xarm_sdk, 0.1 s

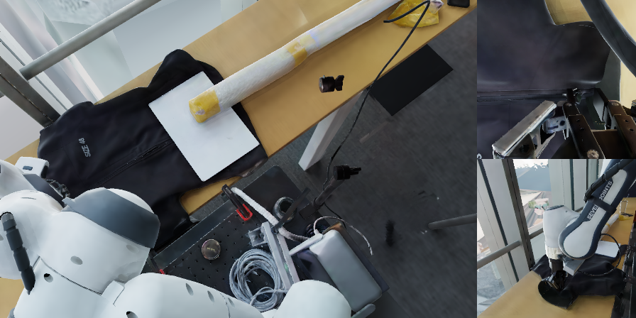R 584 288 46, 0 4 -100, -2 100 4, 28. Camera 142 6 1091, 25 -18 -95, -58 -81 0
arm.set_servo_cartesian([583.7, 287.9, 46.2, 177.7, 0.1, -178.9])
arm.set_gripper_position(272)

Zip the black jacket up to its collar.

arm.set_servo_cartesian([580.1, 282.0, 57.7, 179.8, -0.2, -179.4])
arm.set_gripper_position(422)
